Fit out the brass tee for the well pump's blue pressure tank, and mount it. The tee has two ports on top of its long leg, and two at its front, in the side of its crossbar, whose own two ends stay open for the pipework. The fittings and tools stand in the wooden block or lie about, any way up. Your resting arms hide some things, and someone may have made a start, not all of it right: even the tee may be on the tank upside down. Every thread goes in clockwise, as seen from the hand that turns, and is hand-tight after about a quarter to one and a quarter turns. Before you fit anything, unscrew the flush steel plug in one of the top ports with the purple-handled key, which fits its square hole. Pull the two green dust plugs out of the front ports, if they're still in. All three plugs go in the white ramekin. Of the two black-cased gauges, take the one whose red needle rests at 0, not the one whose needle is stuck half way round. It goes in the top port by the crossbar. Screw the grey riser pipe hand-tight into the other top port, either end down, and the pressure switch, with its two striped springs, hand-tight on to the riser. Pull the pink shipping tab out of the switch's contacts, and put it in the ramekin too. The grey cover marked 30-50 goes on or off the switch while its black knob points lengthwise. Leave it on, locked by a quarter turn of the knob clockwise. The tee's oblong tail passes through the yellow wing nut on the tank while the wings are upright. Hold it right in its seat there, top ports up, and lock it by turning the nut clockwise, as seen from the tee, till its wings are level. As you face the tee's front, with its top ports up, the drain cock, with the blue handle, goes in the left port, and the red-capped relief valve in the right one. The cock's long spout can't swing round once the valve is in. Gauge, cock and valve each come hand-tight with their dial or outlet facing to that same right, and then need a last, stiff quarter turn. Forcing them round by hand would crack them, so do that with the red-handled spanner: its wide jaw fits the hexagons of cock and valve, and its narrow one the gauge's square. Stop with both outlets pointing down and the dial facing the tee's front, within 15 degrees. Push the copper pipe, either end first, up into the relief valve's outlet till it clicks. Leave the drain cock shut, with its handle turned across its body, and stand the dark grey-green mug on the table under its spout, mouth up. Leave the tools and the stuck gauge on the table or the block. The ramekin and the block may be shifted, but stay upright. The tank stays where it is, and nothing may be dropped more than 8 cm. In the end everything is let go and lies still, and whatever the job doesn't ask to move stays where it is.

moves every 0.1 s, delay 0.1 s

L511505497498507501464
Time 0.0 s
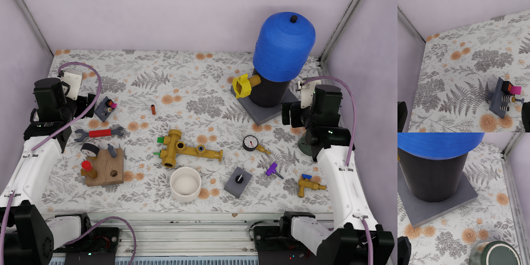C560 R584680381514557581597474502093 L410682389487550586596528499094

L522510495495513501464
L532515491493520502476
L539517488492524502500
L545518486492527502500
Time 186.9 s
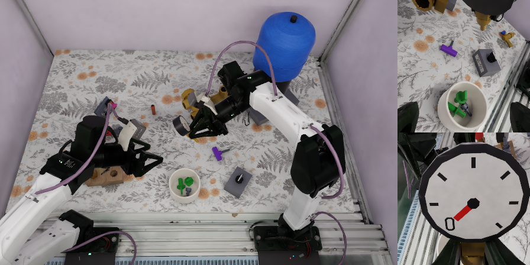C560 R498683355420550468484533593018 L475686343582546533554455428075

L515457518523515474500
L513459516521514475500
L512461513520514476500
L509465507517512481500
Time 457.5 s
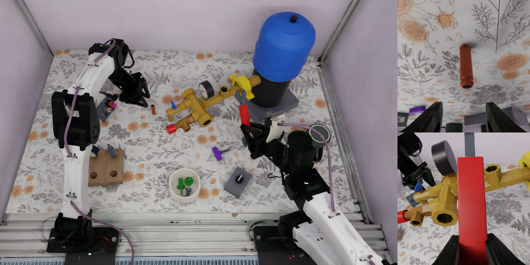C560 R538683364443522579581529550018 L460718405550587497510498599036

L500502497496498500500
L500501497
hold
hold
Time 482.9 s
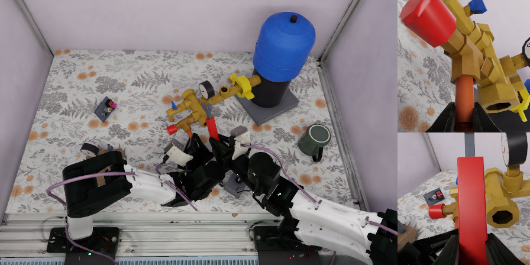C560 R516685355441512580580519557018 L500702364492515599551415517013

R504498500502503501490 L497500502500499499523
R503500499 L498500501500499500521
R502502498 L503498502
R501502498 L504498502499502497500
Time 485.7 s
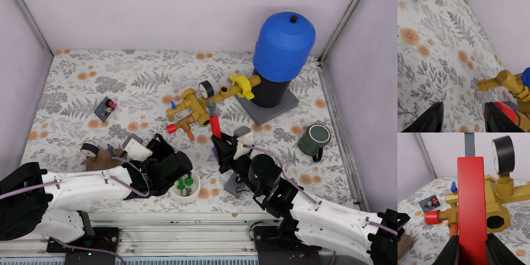C560 R517684355443509582582519554018 L470699360485541590554427542036

L527488496503523504505
L534485493505527504500
L537482491507530504500
L539479490508531504500
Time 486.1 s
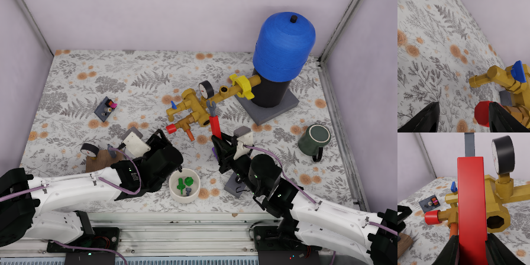C560 R517684355443509582582519554018 L473696360498540592562428532041

L539477490509532504500
L540477490510532503500
L540477488510533503500
L540477487510533503500
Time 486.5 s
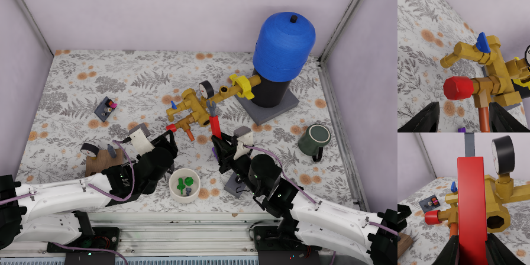C560 R517684355443509582582519554018 L481692359521535591570430511041

L540476487511533503500
L540475486511534502500
L537476487511533502500
L535476487511532501500
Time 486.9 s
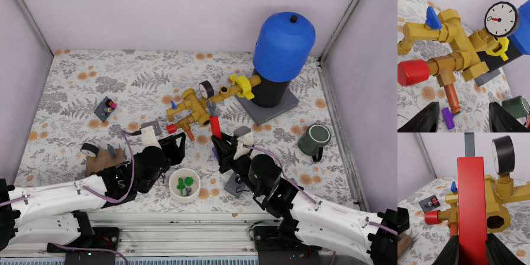C560 R517684355443509582582519554018 L490687356544531584573433486041

L534473488511530500500
L533471489511528499500
L528471492510522497500
L527467493510520496500
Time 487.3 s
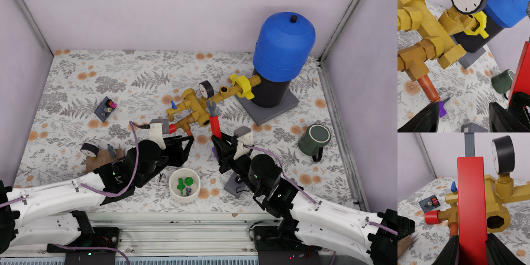C560 R517684355443509582582519554018 L496686354561531573571437467041

L525467495510518495500
L524468496509516495500
L522471497509514495500
L519474497508512495500
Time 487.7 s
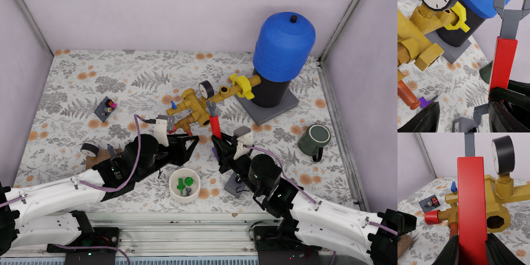C560 R517684355443509582582519554018 L500682353570529565566439456041

L518474498508511495500
L517474499508510495500
L518471500508511495500
L516473500508510495500
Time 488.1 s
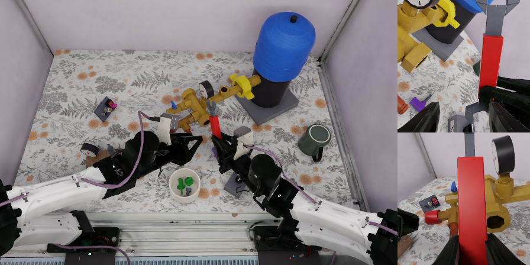C560 R517684355443509582582519554018 L503681352575528560563440450041

L514475500507508495500
L512479499506506495500
L511481499506505495500
L510481500506504495500
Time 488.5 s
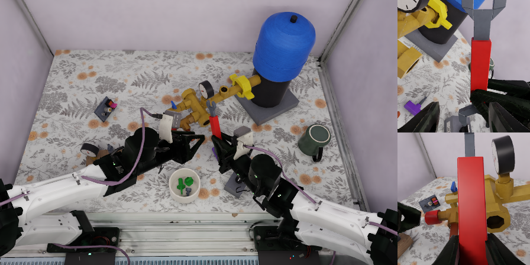C560 R517684355443509582582519554018 L504679352577527558560440447041

L510480500506504495500
L508481500505503495500
L506484500504502496500
L503490500503501497500
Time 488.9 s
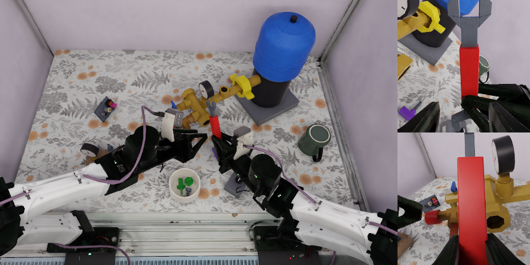C560 R517684355443509582582519554018 L506676353579523556557441444041

L501497499
L500501499
L500503499
L500505499
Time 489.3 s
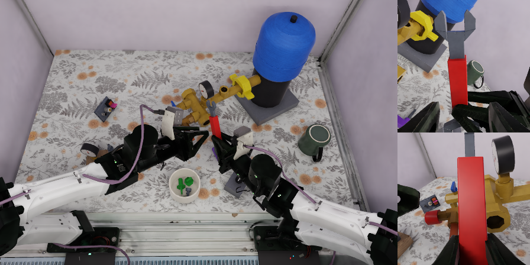C560 R517684355443509582582519554018 L507673353580519556555441441041

L499505500
L499505500
L499504500
L499504500
L499504500
L499504501
L499504500
L499504501
L499504500
L499504500
L501500501499502498500
L503497502500504495500
L504500505499504494500
L504501508499503494500
L507501507500503495500
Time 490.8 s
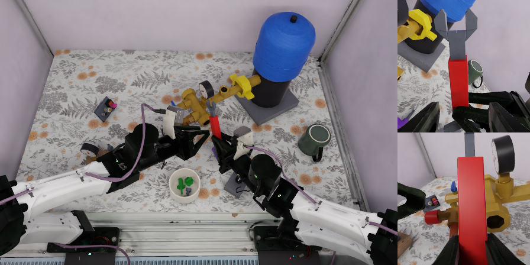C560 R517684355443509582582519554018 L507674354581519555554440441041

L511499504500503496500
L514497504500503496500
L515495505500502496500
L516490506501502495500
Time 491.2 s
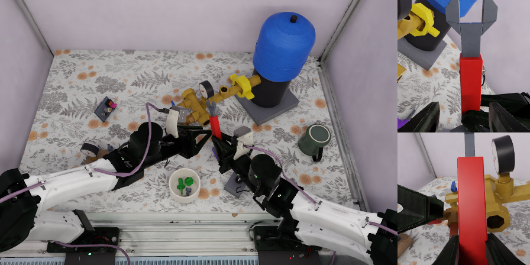C560 R517684355443509582582519554018 L509679356582521554554439442041

L515483506502502494500
L514478506503502493500
L513478505503502493500
L513479504503502494500
